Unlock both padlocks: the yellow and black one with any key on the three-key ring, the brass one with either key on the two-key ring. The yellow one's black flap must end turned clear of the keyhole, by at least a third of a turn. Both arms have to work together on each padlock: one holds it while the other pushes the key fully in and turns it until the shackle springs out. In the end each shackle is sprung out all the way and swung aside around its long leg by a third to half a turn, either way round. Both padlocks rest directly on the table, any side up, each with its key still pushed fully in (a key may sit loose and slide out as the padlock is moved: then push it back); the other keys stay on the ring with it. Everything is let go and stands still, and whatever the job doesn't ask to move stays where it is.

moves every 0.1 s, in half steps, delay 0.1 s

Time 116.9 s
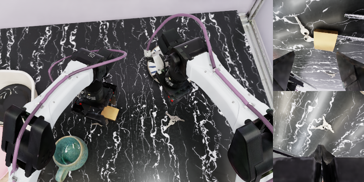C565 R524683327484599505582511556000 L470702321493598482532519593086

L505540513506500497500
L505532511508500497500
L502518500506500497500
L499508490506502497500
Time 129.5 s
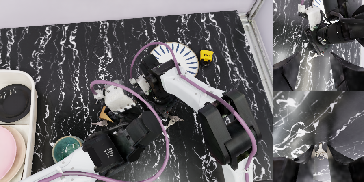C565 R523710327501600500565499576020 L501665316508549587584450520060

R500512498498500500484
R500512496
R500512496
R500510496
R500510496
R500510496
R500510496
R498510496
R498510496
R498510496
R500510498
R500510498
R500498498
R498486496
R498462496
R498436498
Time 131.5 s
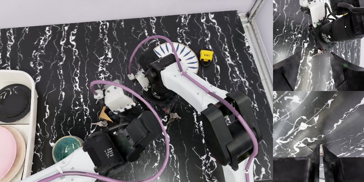C565 R522703328500600500565500576005 L501665316508549587584450520060

R505392488488516523497 L512502501
R503396492481522532497 L518502502504502502500
R504400498478528538497 L524506504506504503500
R500416498476530542497 L526510502506504505500
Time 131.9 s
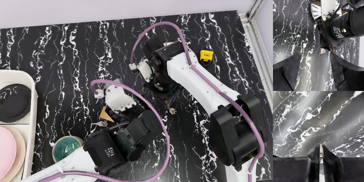C565 R521691330488599495570512570005 L502665317509548587584450519060

R493432493474528544497 L528508503508504505500
R487448493472528544497 L528506505508504505500
R482456496472528546497 L526502506510502505500
R480460502470528545497 L521502510510502505500
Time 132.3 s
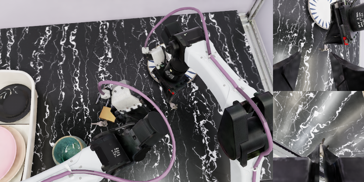C565 R521685331470595490574530560005 L505667317510548587585450517060

R480466504470528545497 L519502512510502505500
R479468506469528547497 L519504514510502505500
R479464506469528547497 L519504516510500505500
R477462508469528549497 L521504516510500505500
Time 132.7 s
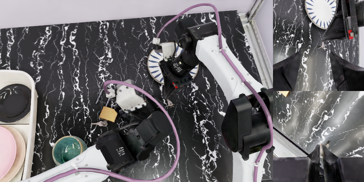C565 R519683333450585485573551546005 L508668318512546588585450515060

R477462510469530549497 L519504516510500505500
R477462512471530550497 L517504516510500505500
R477460514471530550497 L517504516510500505500
R478462516471530552497 L514504517508500505500
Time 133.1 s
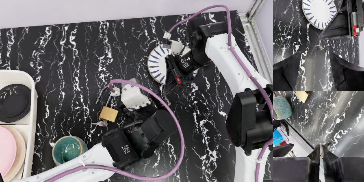C565 R518680334432572484566569528005 L511669320512545588586450514060

R478462520473528550497 L512504519508500505500
R482470516480522540497 L506502517508500505500
R487474513487514529497 L502504518506498505500
R489478509492508519497 L502504520506498503500
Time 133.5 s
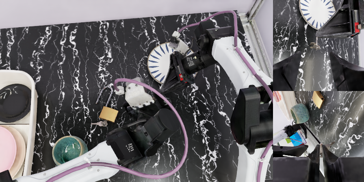C565 R516678336419557486555582512005 L513670321513544589586450512060

R493480507495504514497 L502504518506498503500
R497482506495504510497 L502508520
R498484504495504510497 L498508524
R499486506497502508497 L498506522
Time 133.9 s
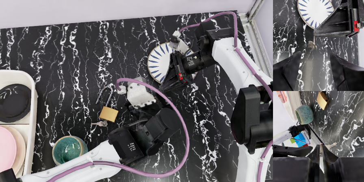C565 R515676336416553487552585510005 L514670323513543589586450511060

R501490506 L498504518
R502494504 L501502512
R500496502 L501502508
R500496498 L499502508
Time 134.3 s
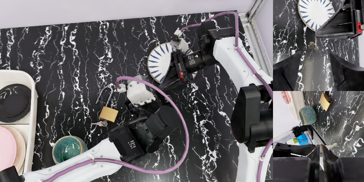C565 R515676337414550487549587508005 L513671324512543590586450512060

R500496498 L499504508
L499504508
L497504506
L498500504
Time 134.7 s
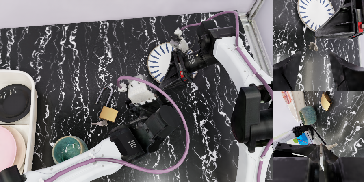C565 R515675337414550488549587509005 L514671325513542590586451511060

L498498502
hold
hold
hold
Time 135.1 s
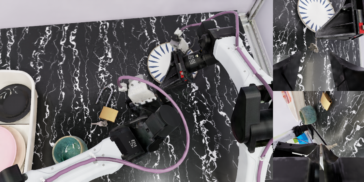C565 R515675337414550487549587509005 L514671325513542590587451511060

hold
L499500506500500502460
L501500512498502502460
L502504518498502502467
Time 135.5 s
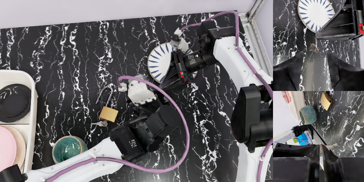C565 R515675337414550487549587509005 L514671325512542590587451511036

L504510520498502502495
L504518516
L507516509496504502500
L509512507496506500500
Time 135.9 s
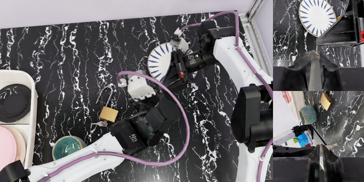C565 R515675337414550487549587509005 L513672329510541591587452512017

L511508509498506500500
L513510511498506500500
L513510507496506500500
L514508503496506498500
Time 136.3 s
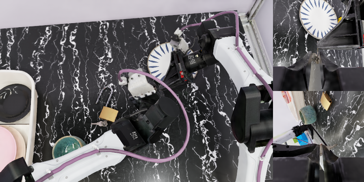C565 R515675337414550487549587509005 L513672331509541591587453512017

L512504497496506498500
L511504495496506498500
L511504495496506498500
L511504495496506498500
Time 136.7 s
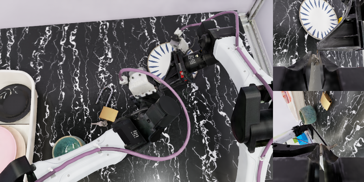C565 R515675337414550487549587509005 L513673331509541591587453512017

L508504497496506498500
L506502497
L504502498
hold
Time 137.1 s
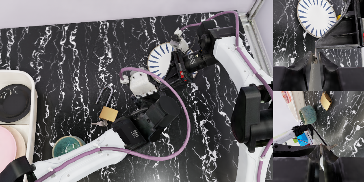C565 R515675337414550487549587509005 L514673331512542590587452511017

hold
hold
hold
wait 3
L498502500500498502482
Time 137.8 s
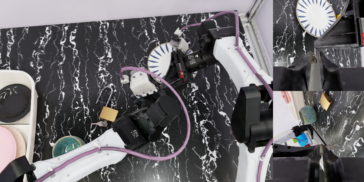C565 R515675337415550487549586509005 L515673331513543590587452510017

L498502500500498502482
L498502500500498500490
hold
hold
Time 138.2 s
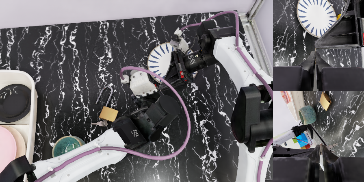C565 R515675337415550487550586509005 L514673331512543589587452511002

hold
R498500500500500500515
R498500500500500500515
R500500500500502500513
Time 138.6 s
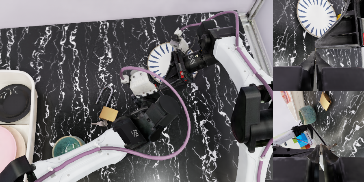C565 R515675337415550487550586509011 L514673331512543589587452511002

hold
hold
hold
hold
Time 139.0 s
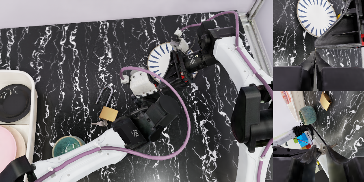C565 R515675337415550487550586508018 L514673331512543589587452511002

R512490501
R526480502
R546468506502498500517
R565456510502500500517
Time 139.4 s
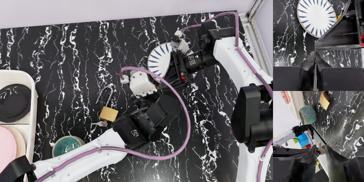C565 R516674337415550487550586508022 L514673331512543590587452511002

R572476527509506489540 L490500495493514509498
R569512537508512477539 L481502488486526517498
R562540544509518465531 L474502481479538526498
R557544556516520459509 L466498475475544530498
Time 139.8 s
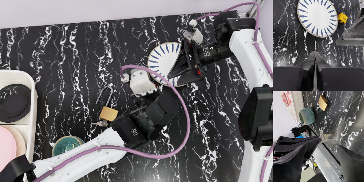C565 R525670341416555494554584511068 L513675331514545588589455509002

R560540570522524456500 L467488467473550532498
R565534576526526454500 L471480461473554530498
R569530579529528452500 L474478459471556529498
R571530579531530453500 L477472462473556528498
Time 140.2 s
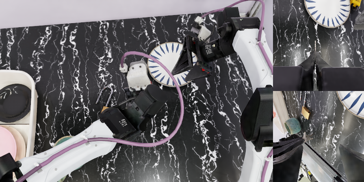C565 R532675349428569506569571512073 L507678330520559578595470498002

R573532581531530453500 L477468462473556528498
R575532581531530453500 L476466460474556526498
R576530585533530453500 L474468457471556527498
R578530586533532453500 L472472457471556527498
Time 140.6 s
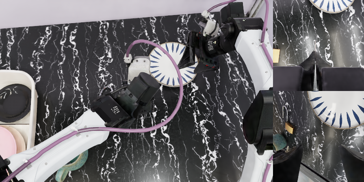C565 R539680358445581522584554511073 L503677327526571565597482482002

R578526586533532453500 L470480457469556527498
R578522590535532451500 L468496455467556531498
R576518589535532451500 L464512452465556533498
R576520589535530451500 L462516450463556535498
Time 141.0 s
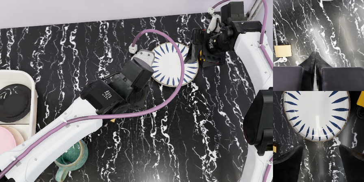C565 R548685367466586537594534506073 L499672326529580552592490463002

R574520587535530453500 L461512448463556533498
R569520583532528455500 L464504452465552529498
R554522569528524462500 L468502455472544523498
R543530558521520470500 L472502457474536518498
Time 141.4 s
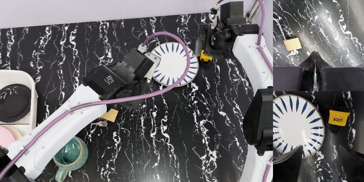C565 R557687376488585552599515498073 L495673323525590537584499446002

R534540545516516477500 L476502460477530514498
R529546539512514481500 L483498466479526510498
R525552532507512485500 L486496473481522508498
R521548530507510487500 L488496473483518506498
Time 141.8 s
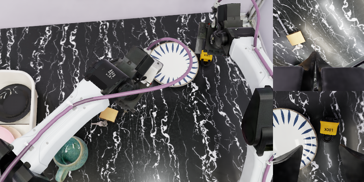C565 R561688380499581558600506494073 L492674321521594528577501437002

R518548528505508486500 L490496473484516504498
R518548526505508488500 L490496473484516504498
R516546526505508488500 L492496475486516503498
R516546522503508488500 L492496477486514503498
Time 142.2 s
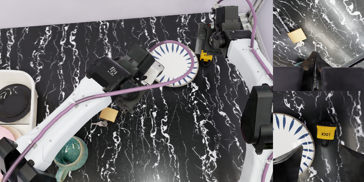C565 R562691382502580560600503492073 L491674320519595524574502433002

R514542519503506490500 L492496477486512501498
R512536517501506492500 L496496480488510499498
R511534515501504492500 L498496482488508497498
R511532513501504492500 L500496482490506497498
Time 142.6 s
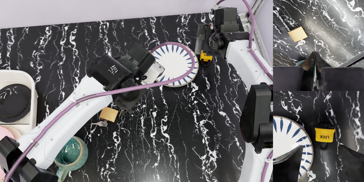C565 R563692383504579561600502491073 L490674319517596522572503431002

R509532513501504492500 L500496482490506497498
R509532513501504494500 L499496484492506497498
R507530509499504494500 L501496488494504497498
R506520505 L501496494
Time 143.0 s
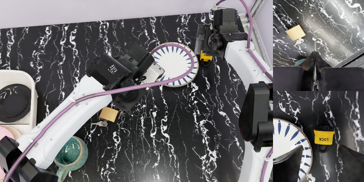C565 R564695384506579562599500490073 L490674318518597518571500429002

R504506502 L502496498
R502494504 L502496502
R500492502
R500494500
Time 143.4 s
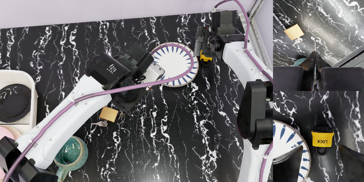C565 R564697385508579561599498488073 L490673317520597517570498429002

R498494500
R498494500
R500494500
R500494500
R498494500
R498494500
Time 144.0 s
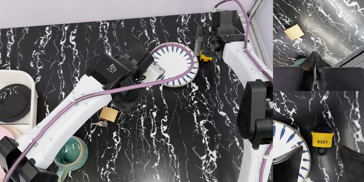C565 R564697385509579561599498488073 L490673317520597517570498429002

R498494500
R500494500
R500494500
R500494500
R500494500
R498494500
R500494500
R516506503500508502500
R531516509502516502500
R527528509502516502495
R523538508502512500495
R521544508500510500488
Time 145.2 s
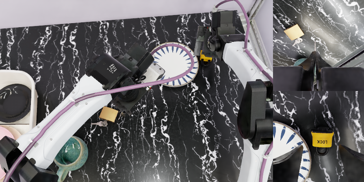C565 R565697385509578562599500486069 L490673317520597517570498429002

R522552504498508498491
R520562500496508498488
R520566498496508498494
R520568498496508498495
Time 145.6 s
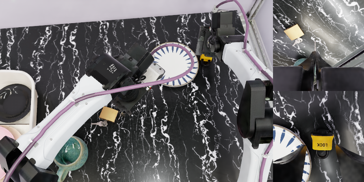C565 R565699386509578562599500485055 L490673317520597517570498429002

R520566498496508500500
R518556500498508500500
R518548498498508500500
R518542498498506498500
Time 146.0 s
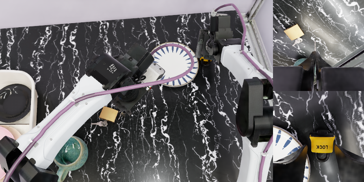C565 R565703386510578562599500485055 L490673317520597517570498429002

R518538498498506498500
R518538498496506498460
R518538496496506498460
R516536496496506500460
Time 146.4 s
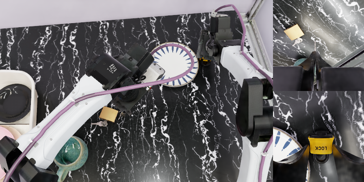C565 R565703386510577563599500484047 L490673317520597517570498429002

R515536493494504499460
R513534489492504499460
R510518483490502497490
R508502479488502497490
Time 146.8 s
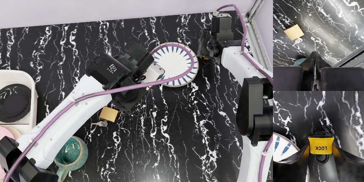C565 R566703388511575565599501483047 L490673317520597517570498429002

R506474478488502497490
R506446478488502499490
R506448480488502499490
R503450486492500499490
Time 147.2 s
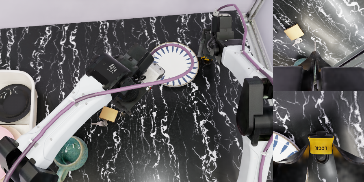C565 R567703387512578562598500482047 L490673317520597517570498429002

R500450496
R498450504
R497450508
R497450508506498501490
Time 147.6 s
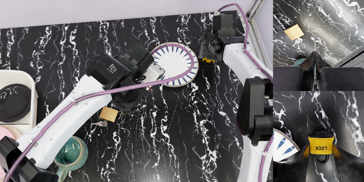C565 R568703384512581558598498482047 L490673317520597517570498429002

R497450510508500499490
R497456512510500499490
R497460510508500499490
R495464510508498501490
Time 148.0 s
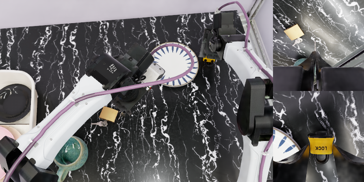C565 R568701384512581558598498482047 L490673317520597517570498429002

R495468510508498501490
R495478508506498501490
R496492504
R496504502
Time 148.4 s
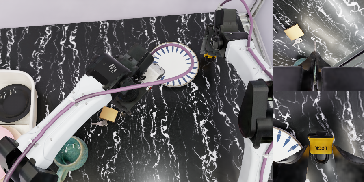C565 R568696386512579561598499482047 L490673317520597517570498429002

R496510502
R496508502
R496508502
R498508500
R498508500
R498508500
R498508502
R498508500
R500508500
R500508500
R500508500
R483504486509488493490 L496498498
R466500473517478486490 L492496495500502498498
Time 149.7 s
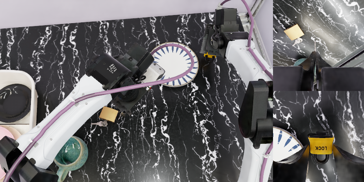C565 R567696386512578561598499482047 L490673317520597517570498429002

R454494456524468478490 L489496493
R443462461532462475490 L483494488500504496498
R444432481545460474490 L479488486500504496498
R447428487549460474490 L481476484503506492498
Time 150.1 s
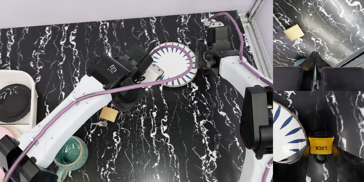C565 R561701376509575565600491497047 L489675317519597516570498429002

R447440483547460474490 L485470487505506490498
R442448479542458476490 L487474485503508490498
R438452474542458476490 L488478483501508492498
R440452472542458476490 L488482483501508492498
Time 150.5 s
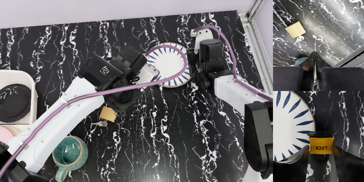C565 R554697371503562578597478514047 L487673316521596517570498429002

R444454471542458476490 L486484481501508492498
R446448473542458476490 L484482480501508492498
R446446475544460476490 L486480481501508490498
R444444473544460476490 L488478483501508490498
